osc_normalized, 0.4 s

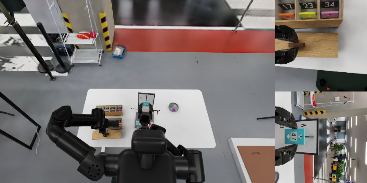R 472 -6 298, 98 -4 -17, -4 -100 1, 44. L 304 314 61, -1 0 -100, -100 -9 1, 14. Camera -123 37 1324, 57 2 -82, 4 -100 0

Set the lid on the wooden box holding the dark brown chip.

[0.020, -0.002, -0.014, 0.000, 0.000, 0.000, 1.00, 0.074, 0.017, 0.272, 0.001, 0.019, -0.011, 1.00]
